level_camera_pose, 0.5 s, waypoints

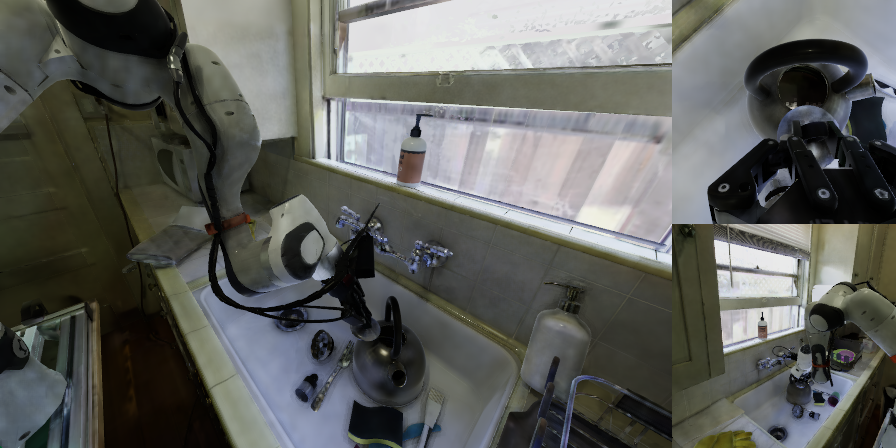R 81 486 433, 52 85 -7, -12 -1 -99, 31. Camera 501, 1 46 89, 100 -2 0
R520621358552585493488499401031

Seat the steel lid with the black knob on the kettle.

R523621358555583494489500401000
